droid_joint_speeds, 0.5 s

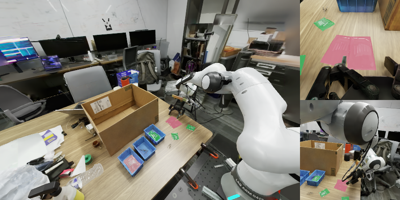R joints -37 68 6 -68 29 95 36, 555 -178 22, -15 79 -59, 99 14 -5, 76. Camera 99 395 738, 65 -47 -59, -62 -79 -5

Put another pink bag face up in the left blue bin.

[0.00, 0.00, 0.00, 0.00, 0.00, 0.01, 0.01, 0.06]
